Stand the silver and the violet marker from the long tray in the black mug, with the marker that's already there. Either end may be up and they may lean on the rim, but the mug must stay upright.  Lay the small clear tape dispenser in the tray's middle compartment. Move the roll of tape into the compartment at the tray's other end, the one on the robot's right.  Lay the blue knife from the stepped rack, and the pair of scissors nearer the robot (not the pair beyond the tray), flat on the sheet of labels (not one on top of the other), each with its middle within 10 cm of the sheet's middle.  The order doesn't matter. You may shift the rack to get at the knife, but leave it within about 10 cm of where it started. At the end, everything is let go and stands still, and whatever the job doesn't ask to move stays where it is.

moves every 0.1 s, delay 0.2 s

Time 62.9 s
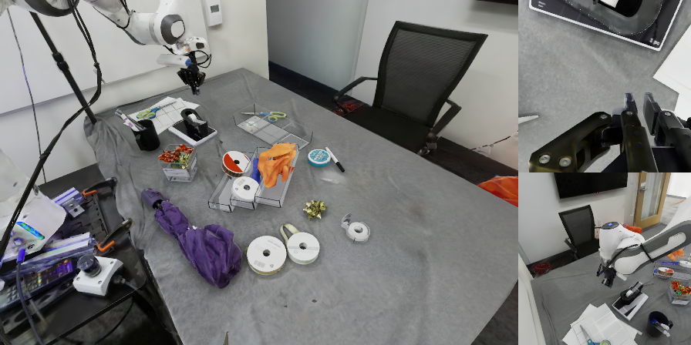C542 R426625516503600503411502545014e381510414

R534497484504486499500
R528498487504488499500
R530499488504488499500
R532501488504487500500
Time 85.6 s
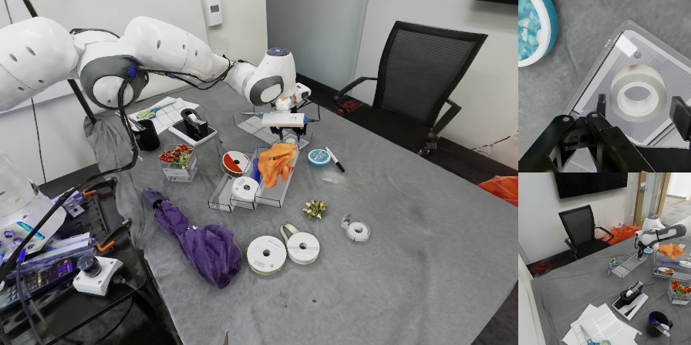C542 R522650457514598512405510528062e416547391

R497447487501507501523
R497445476501513502523
R499454464503520502521
R500464455503524502512
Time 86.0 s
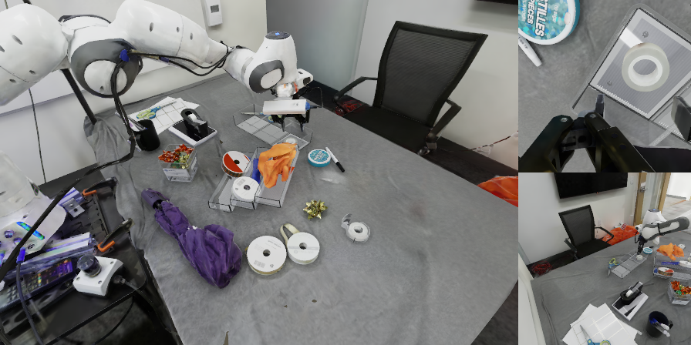C542 R524637458517598513406512531069e415539390

R501473452504526501500
R502477453504527499500
R503480456505528498500
R503480458505528498500
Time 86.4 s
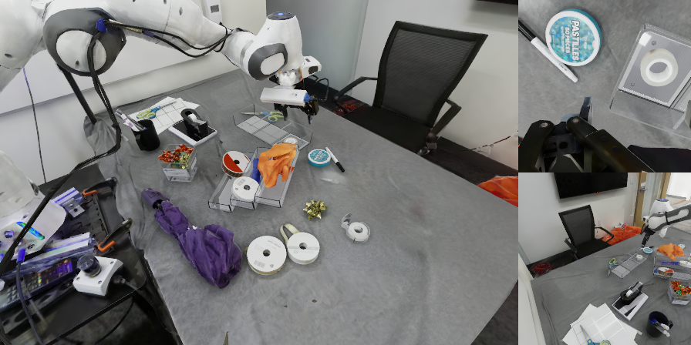C542 R528625447519597513415510551086e414527385

R503480459505528498500
R504480459505528498500
R505482459506528498500
R506484460506528498500
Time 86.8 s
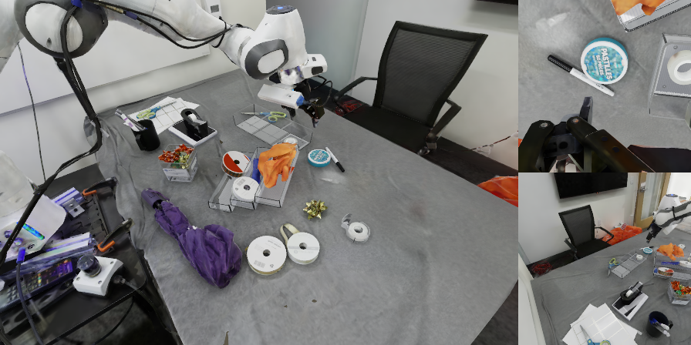C542 R532618434524596511432509573086e413519381

R506488460506528498500
R506490460506528497500
R507493461506528497500
R507496462506528497500
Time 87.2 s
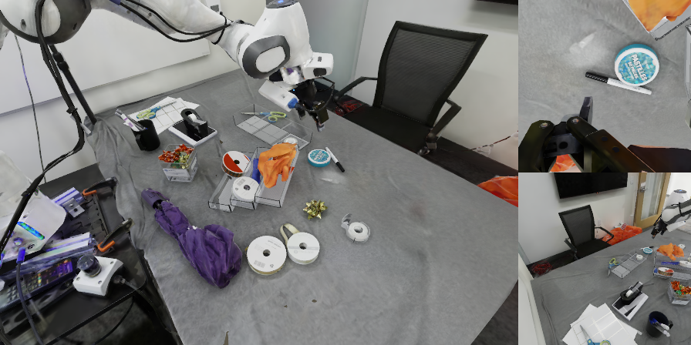C542 R535613422529595508455506589086e411514379

R507499463506528497500
R508502464506527497500
R508505464506527497500
R509508464506527497500
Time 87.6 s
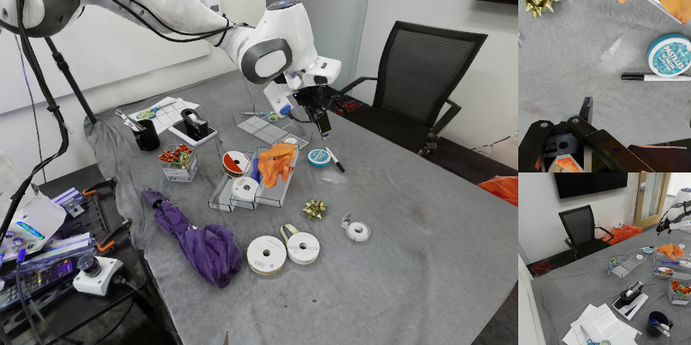C542 R539611411532595505479502598086e410512377

R510511464505527497500
R511515464505527496500
R514519465505527496500
R515524465505527496500
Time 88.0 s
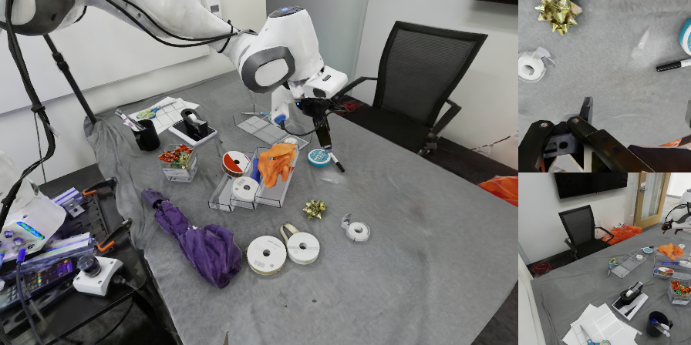C542 R542612397535594500510496599086e411512376

R517527465505527496500
R519529465505527496500
R517522478503519496500
R520523479503519496500
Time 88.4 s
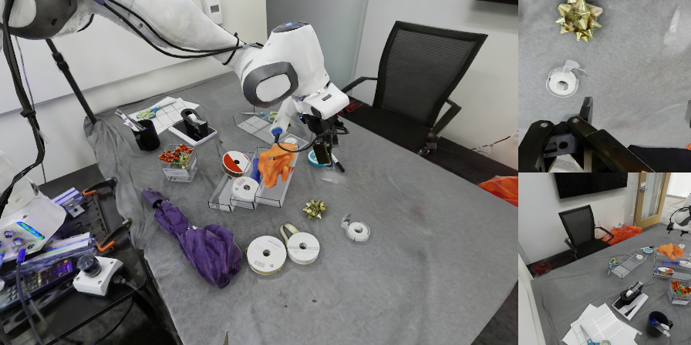C542 R544616386535593496534492594086e412514375

R521524477504520495500
R519520483503516496500
R521523478503517496500
R522526474503519496500
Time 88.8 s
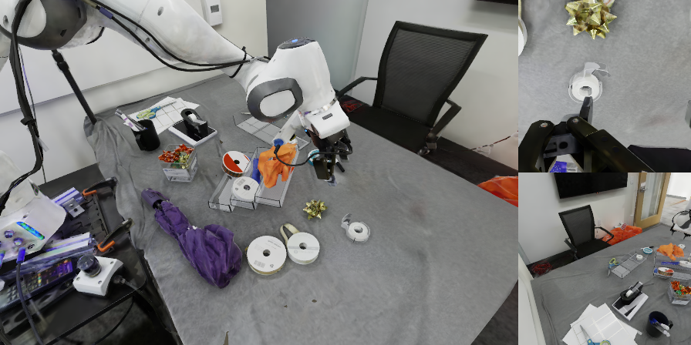C542 R547622375535593491555487583086e415519375

R521523477503517496500
R521527473503516497500
R522528471503515497500
R522529470503515497500
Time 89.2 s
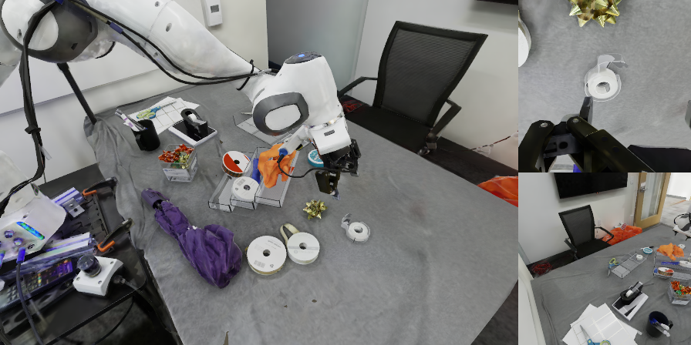C542 R550627367536592487568483571086e417525374

R517524479502510498500
R515525485501506499500
R512525491
R511525493
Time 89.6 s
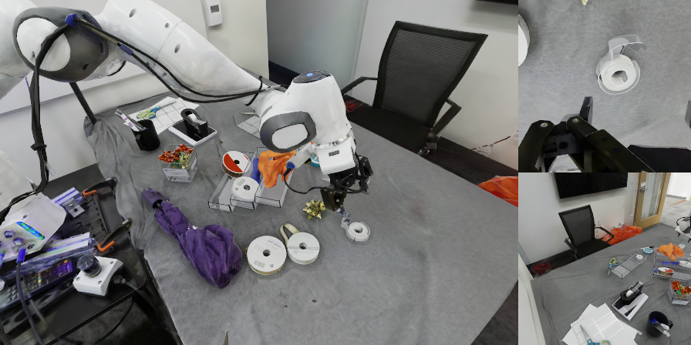C542 R554633358536592485576480562086e420532371

R510524494
R508519497
R507518499
R506517502
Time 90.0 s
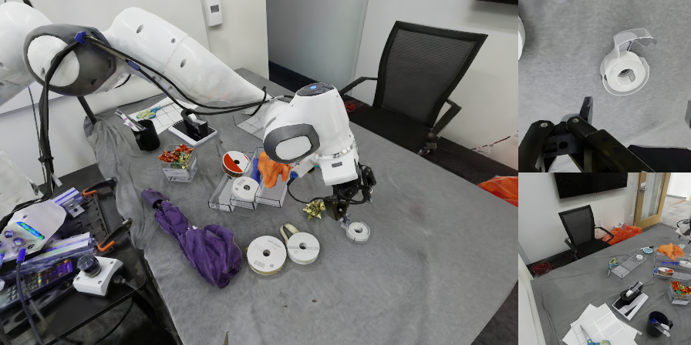C542 R556638354537592484577480561086e422538370

R505517503
R504518503
R504519502
R504519502
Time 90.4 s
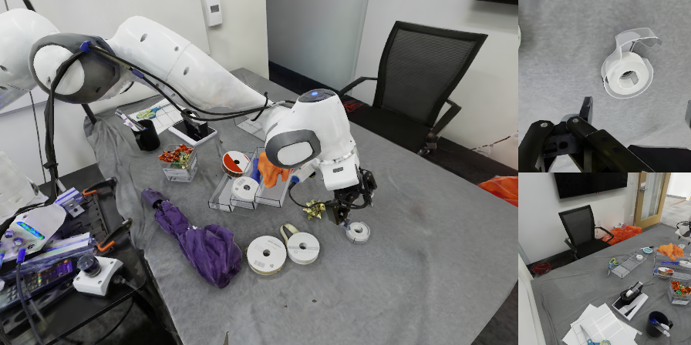C542 R556640354537592484577480561086e422541369

R504516502
R504513502
R503510503
R503508503
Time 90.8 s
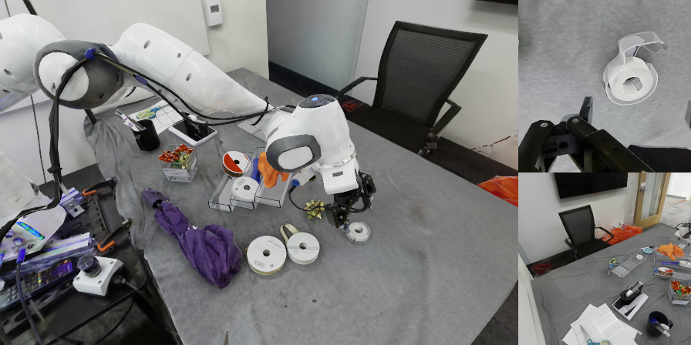C542 R556643354536592483577480561086e423543369

R503508503
R503508503
R502508503
R502506502
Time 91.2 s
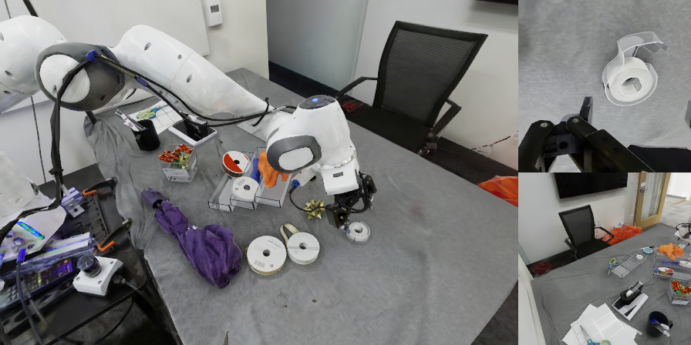C542 R557644354537592484577480560086e423544368

R501504501
hold
hold
hold
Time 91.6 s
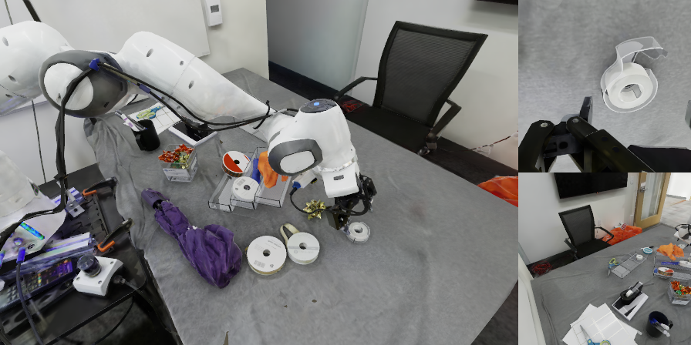C542 R557646354536592484577480560086e423546368

R499498500
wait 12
R501505498500499500500
R504511497500498500500
R505515497
R506518497
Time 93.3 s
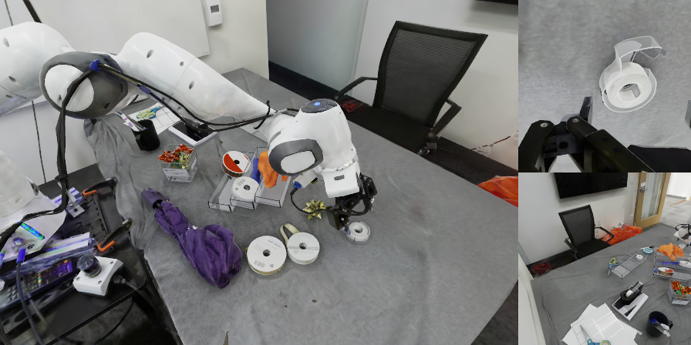C542 R557646354536592485578479560086e423547367

R507519499499497499500
R508519500499497499500
R508514501499497499500
R509510501499497499500
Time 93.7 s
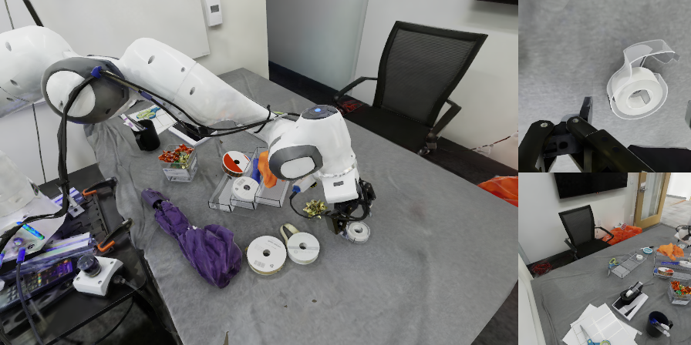C542 R557649353535592485578480559086e424549366

R509506501499497498460
R508504501499497498460
R508504501499497498460
R507504501499497499460
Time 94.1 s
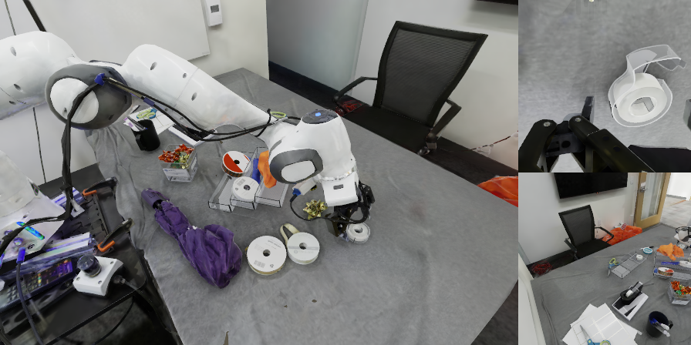C542 R557651353535593485578480559078e424551366

R507503501499497499460
R505504500499498499460
R502506500500499499460
R500508502500499500464
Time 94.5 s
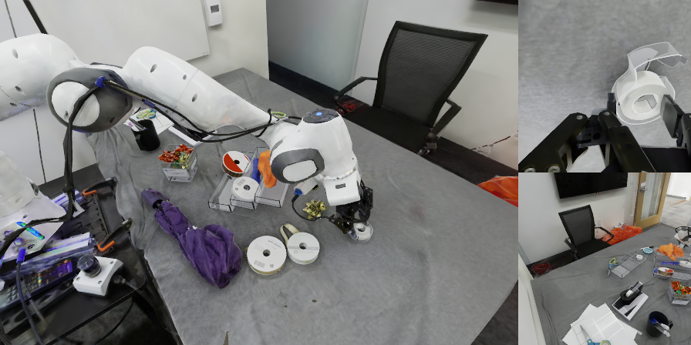C542 R558650353536592485577480561041e424552365

R499509503500499500473
R497511503499499501483
R497512503499499501492
R496512502
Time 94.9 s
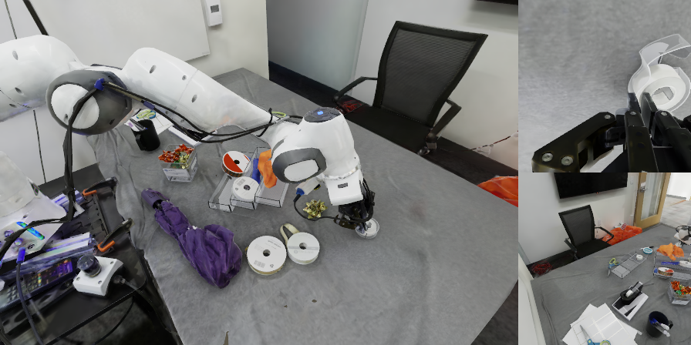C542 R560649353537592485577479561005e424553365

R496512502
R496512502
R496512502
R496512502
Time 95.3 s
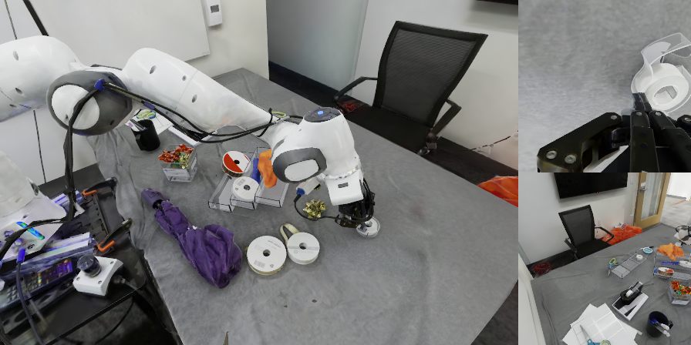C542 R560649353537592485576479561000e424553365

R496512502
R496512502
R496512502
R496512502
R494503502
R493495502
R492479506500498501500
R492463509500497501500
R491449526500491501500
R489438542499485502500
R485438557499480502500
R480442564499478503500
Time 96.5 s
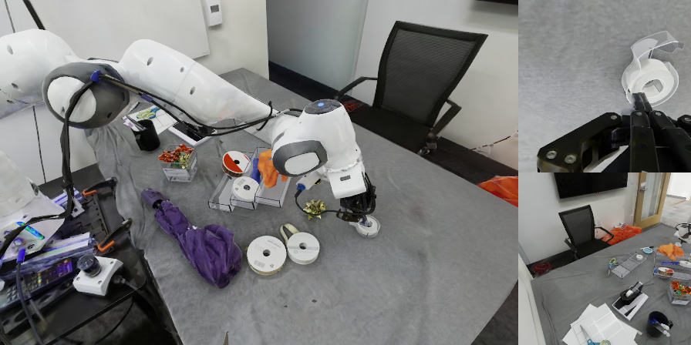C542 R561643356538591487573479566000e424548366

R476454560499479504500
R475464552498481504500
R475470545498482504500
R478479529498487503500
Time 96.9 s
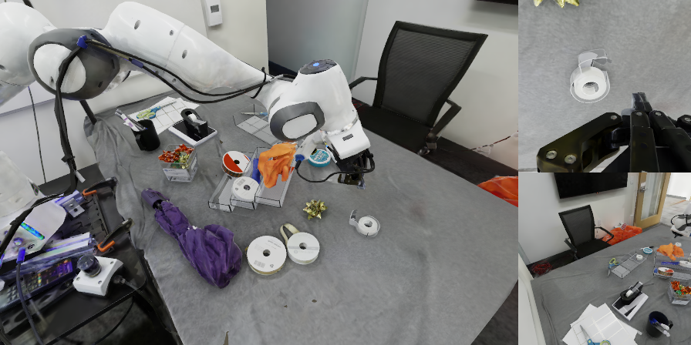C542 R560629375540591495557479580000e421537371

R478481529499487503500
R478481532498486503500
R477479539498484502500
R479481530498488502500
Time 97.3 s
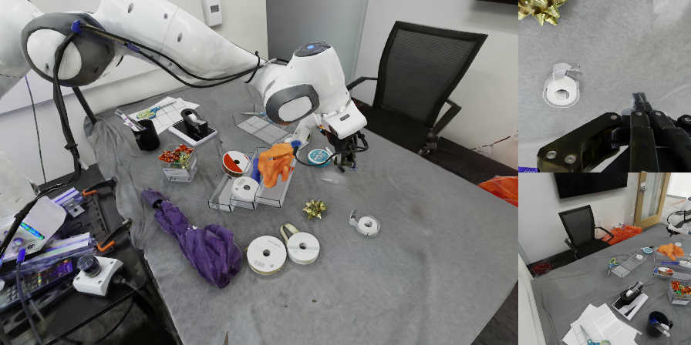C542 R558624386539592501544481588000e420532373

R478482532499488502500
R477483534498486502500
R475483539498484503500
R478484529498488502500
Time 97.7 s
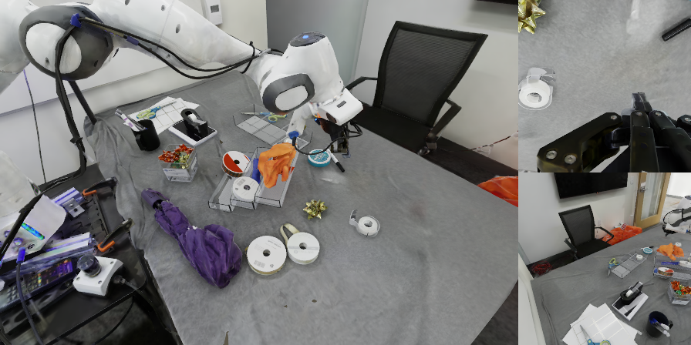C542 R555621398539592505531481593000e419529375

R477484531498488502500
R476485533498486502500
R474485539498484502500
R477486529498488502500
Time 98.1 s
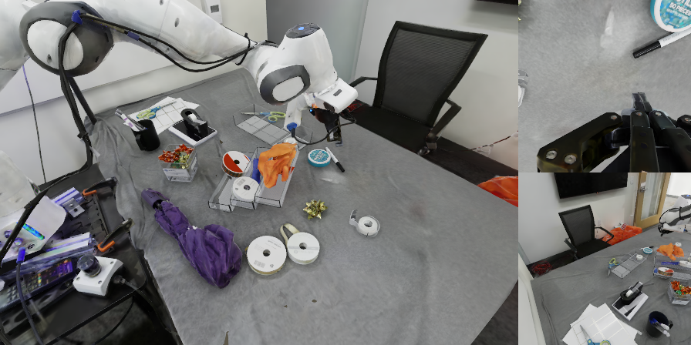C542 R552620409537592510518482597000e417527377

R475487530498487502500
R474488532497486502500
R471488537497484502500
R475489528497488502500
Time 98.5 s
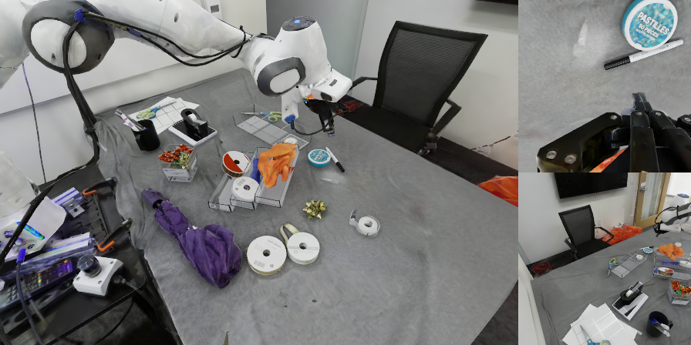C542 R548618420534593515505482598000e417526379

R474489530498487501500
R472491531498486501500
R469492535497484501500
R472492526497488501500
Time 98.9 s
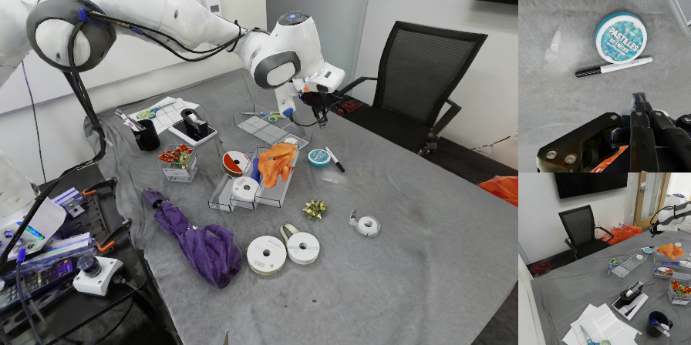C542 R544618430531593519491483598000e416526381

R470493528497488501500
R467495529497488502500
R464497533497486502500
R469496524497489501500
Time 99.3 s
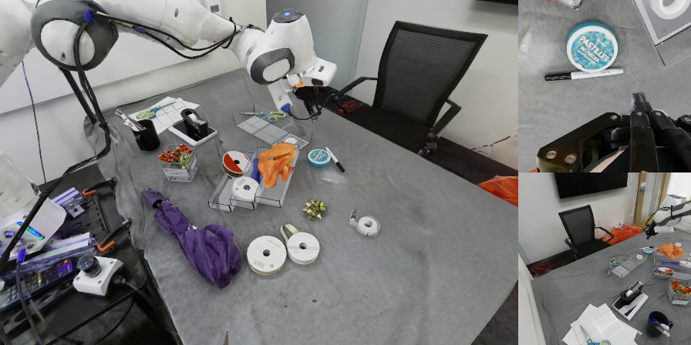C542 R539618441528593523478483596000e415526383

R468498524497489501500
R466500525497489501500
R463502529497488501500
R468500522497490500500
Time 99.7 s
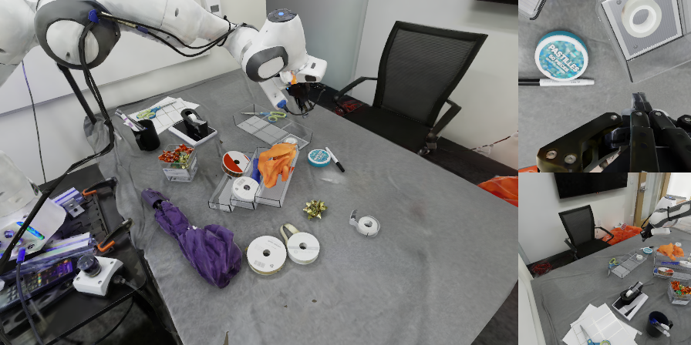C542 R532620451524594525467483593000e414525385

R467501523497490500500
R467502524498490500500
R464504527498489500500
R470502521498491499500
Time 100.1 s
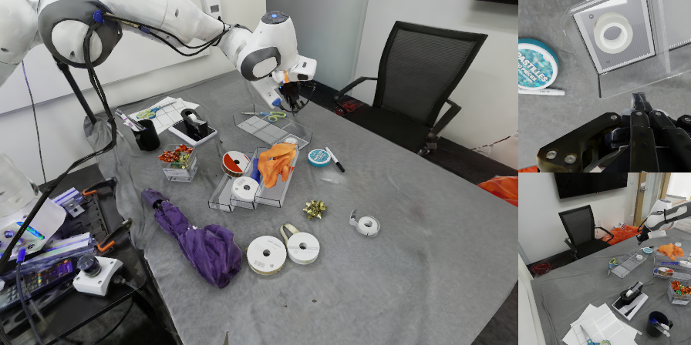C542 R525623460520594527458484589000e413525388

R470503522498491498500
R469505525498490498500
R467507529498489498500
R474505523499492498500
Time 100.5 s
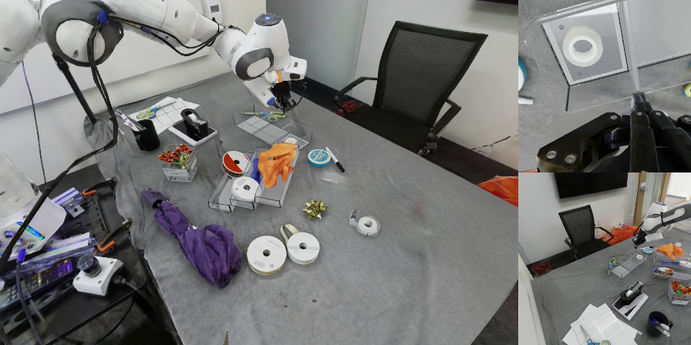C542 R517626468516595528450484585000e412525390

R475511523499492498500
R477518522499492497500
R482517518499493497500
R486525514500495497500
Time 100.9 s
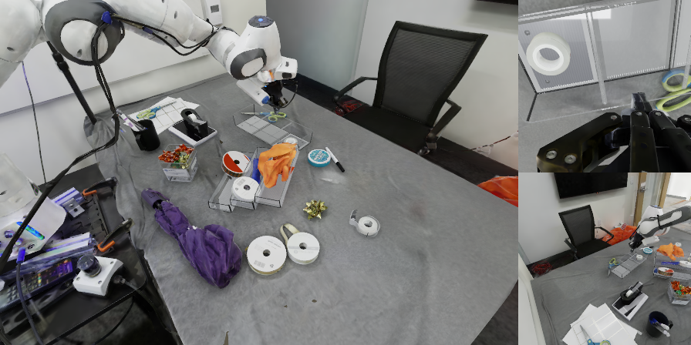C542 R509629476513595529442484580000e410526393

R491528510500496497500
R495524507500498497500
R498523505500498496500
R501518506500499496500
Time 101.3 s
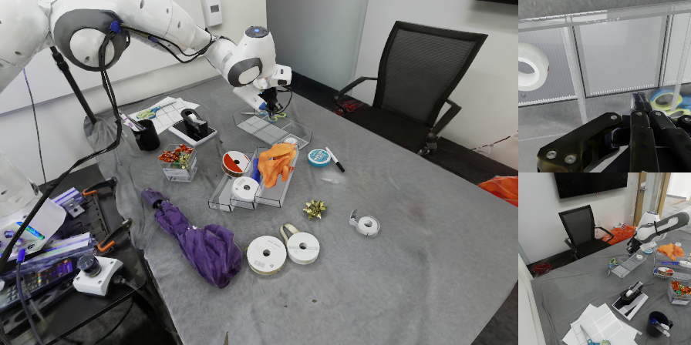C542 R505636479511595529439484577000e411529394

R502515506500499496500
R503510507501499496500
R503508506501499496500
R502507506501500496500
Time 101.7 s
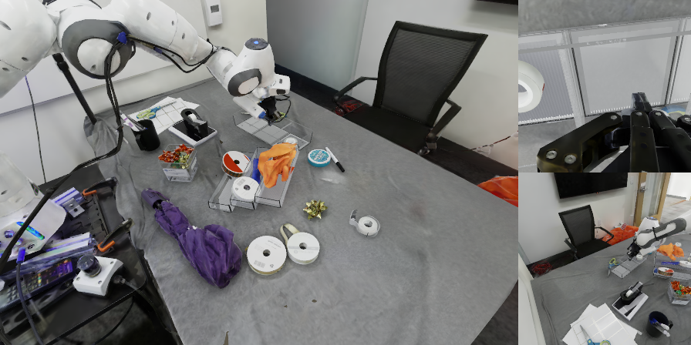C542 R503644479510595528438484577000e412533395

R502504506500500496500
R501504505500500497500
R501504505500500497500
R501504505500499496500
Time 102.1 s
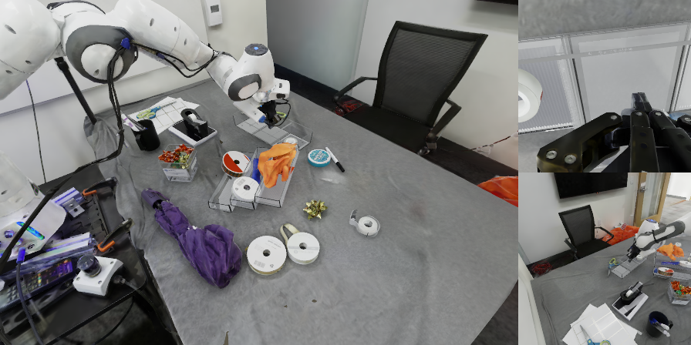C542 R503648479511595529438484577000e412535395

R500504504500499496500
R501501505500499496500
R501499505500500496500
R501497505500500496500
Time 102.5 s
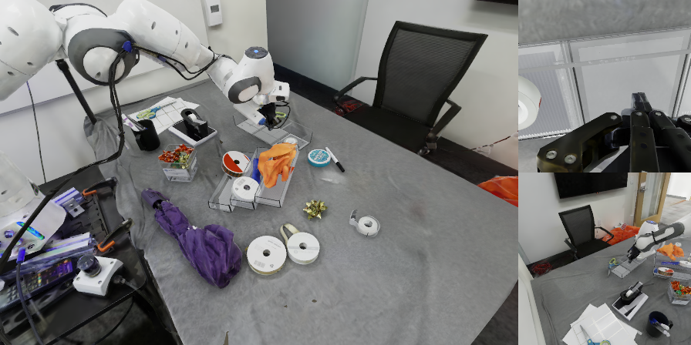C542 R503650478510595529438484577000e412536395

R501496505500500496500
R501496505500500497500
R501497504500500497500
R500497503
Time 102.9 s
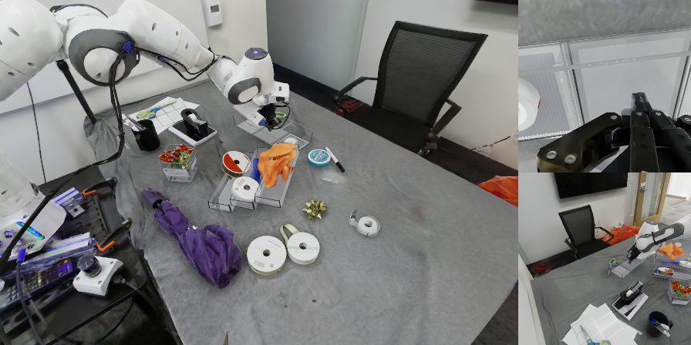C542 R503650479511595529438484577000e412537396

hold
hold
R499500497
R499500497
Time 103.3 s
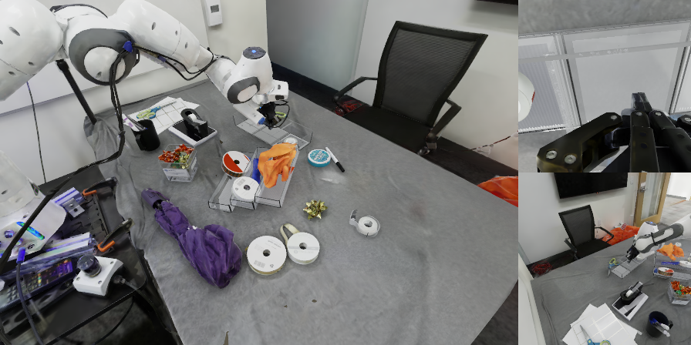C542 R503649480513595530437485576000e412537396

R499499497
R498499498
R498499499
R498499499
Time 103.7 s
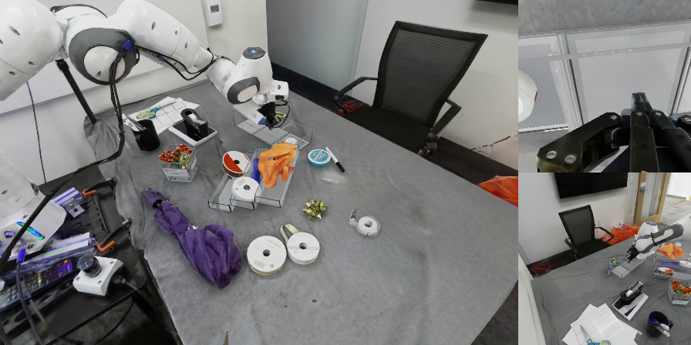C542 R504650480514595529437486576000e412537397

R498498499
R498498499
R499498499
R499498499
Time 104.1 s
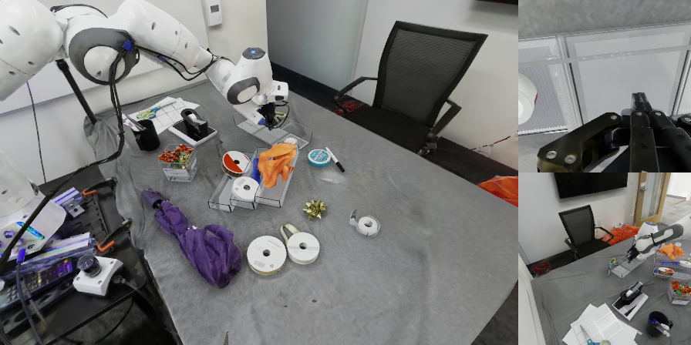C542 R503650480513595529438486577000e412537397

hold
hold
hold
hold
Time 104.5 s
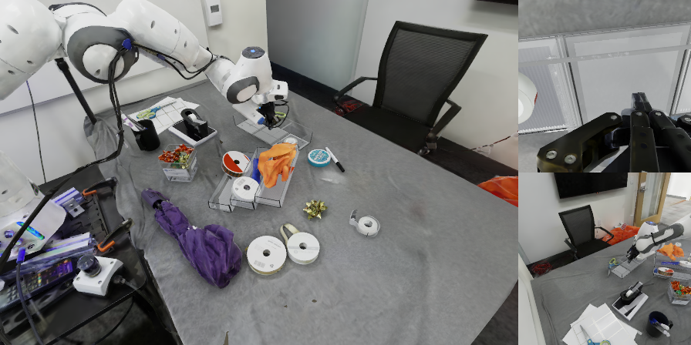C542 R503649480513595529438486577000e411536396

hold
R500491499
R498482498
R499465497
R499451496
R508446484500504499540
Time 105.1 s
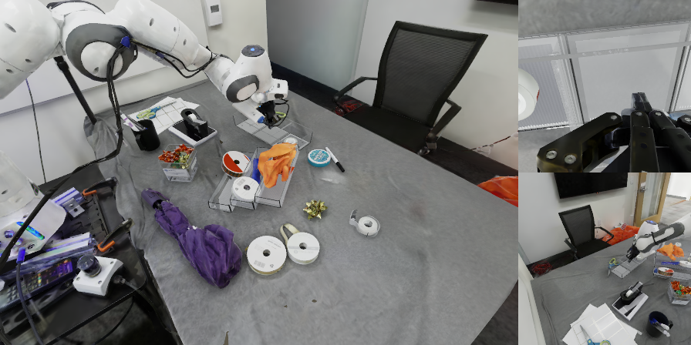C542 R503647479514595529438486577000e411534396

R515446470499507499540
R519458461498509499540
R521470458498510500540
R520479460498510500540
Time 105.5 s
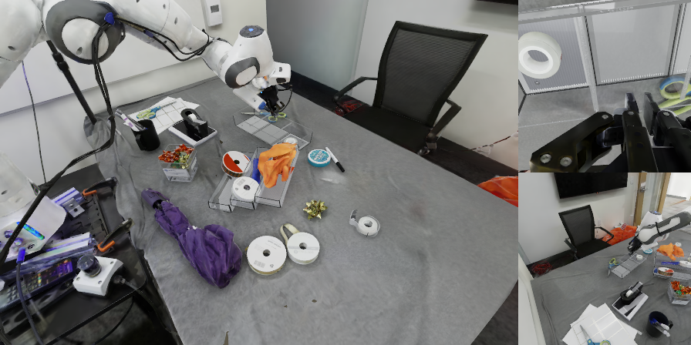C542 R508633477518594530440487579012e410526394

R512488472499508501540
R513489475499508500540
R515487476500508499539
R520484472500509499530
